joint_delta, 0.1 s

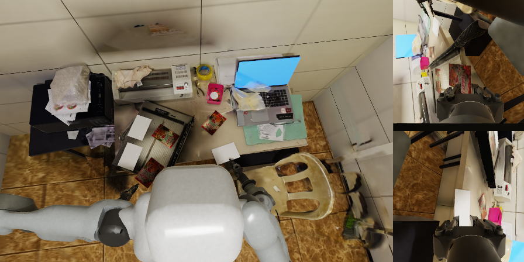R joints 52 -67 -134 121 -74 18 1, 253 -252 42, 78 32 -53, 49 20 85, 29. L joints 98 10 34 -120 37 28 -52, 143 283 73, 64 -52 -57, -44 36 -82, 29. Camera 55 -42 1232, 32 -2 -95, -6 -100 0

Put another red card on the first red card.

R492501502492495503511501 L500500500500500500500501
